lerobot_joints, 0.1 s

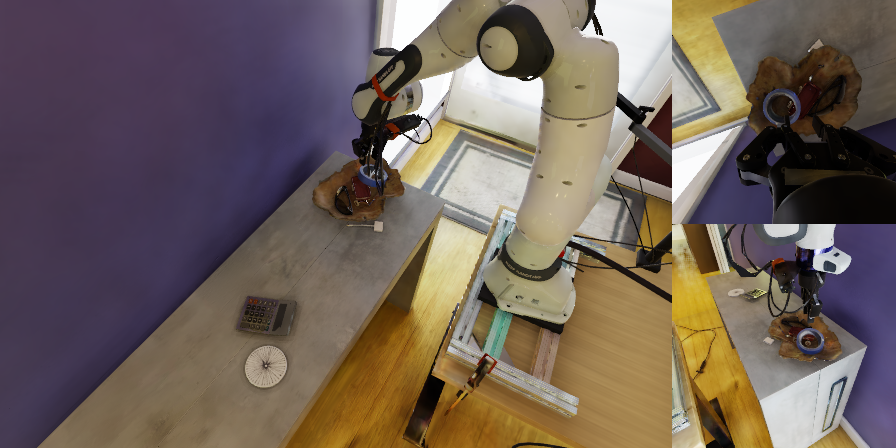R joints -14 17 -7 -130 14 147 -9, 502 -187 149, 4 9 -100, 40 91 10, 45. Camera 135 698 1032, 30 -54 -79, -88 -48 0
{"j1.pos": -14.4, "j2.pos": 17.3, "j3.pos": -7.1, "j4.pos": -130.3, "j5.pos": 14.5, "j6.pos": 147.4, "j7.pos": -8.8, "grip.pos": 51}

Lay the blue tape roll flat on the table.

{"j1.pos": -14.0, "j2.pos": 19.0, "j3.pos": -6.9, "j4.pos": -130.4, "j5.pos": 15.5, "j6.pos": 149.4, "j7.pos": -7.6, "grip.pos": 51}
